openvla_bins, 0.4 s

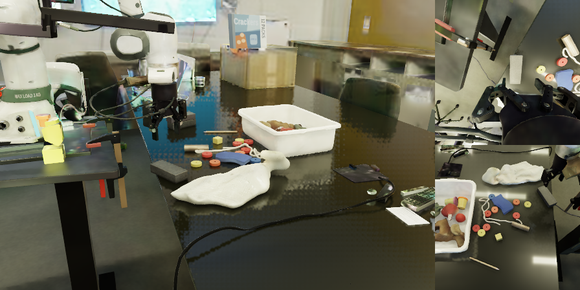R -152 -27 1071, 0 94 34, 69 -25 68, 80. Camera 463, 0 -94 -33

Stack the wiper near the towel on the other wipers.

133 166 139 128 126 123 234
